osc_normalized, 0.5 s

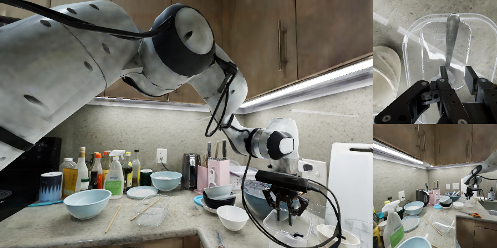R 613 -416 97, 9 -3 -100, 41 91 1, 30. Camera -23 -292 374, 93 37 8, 37 -93 3

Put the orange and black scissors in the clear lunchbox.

[-0.295, 0.566, -0.023, -0.006, -0.076, 0.623, 0.33]
